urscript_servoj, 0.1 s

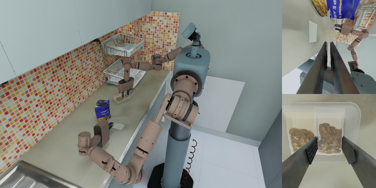R joints -34 95 53 -51 18 96 60, 560 -163 37, 16 -9 -98, -49 -87 0, 49. L joints -107 -42 122 -88 -123 62 -6, 431 295 129, 11 -94 -33, 15 -31 94, 5. Camera -70 995 951, 31 -76 -56, -93 -38 0
servoj([-0.5851, 1.6633, 0.9309, -0.8917, 0.3170, 1.6810, 1.0530]) # right
rq_move(102) # right
servoj([-1.8699, -0.7264, 2.1365, -1.5327, -2.1546, 1.0907, -0.1038]) # left
rq_move(240) # left

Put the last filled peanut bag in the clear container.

servoj([-0.5873, 1.6618, 0.9291, -0.8970, 0.3176, 1.6812, 1.0472]) # right
rq_move(62) # right
rq_move(255) # left
